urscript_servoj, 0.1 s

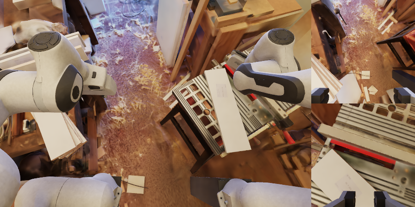R joints -9 -1 8 -143 -11 147 92, 487 -317 162, 10 -11 -99, -62 -78 3, 22. L joints -1 -38 1 -158 -1 120 45, 332 303 264, 0 -2 -100, 0 -100 2, 78. Camera 72 62 852, 37 2 -93, 4 -100 0
servoj([-0.1488, -0.0181, 0.1432, -2.4903, -0.1933, 2.5656, 1.6044]) # right
rq_move(182) # right
servoj([-0.0123, -0.6668, 0.0167, -2.7651, -0.0116, 2.1030, 0.7940]) # left
rq_move(0) # left

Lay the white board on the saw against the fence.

servoj([-0.1293, 0.2800, 0.1162, -2.2374, -0.3603, 2.5849, 2.0041]) # right
rq_move(226) # right
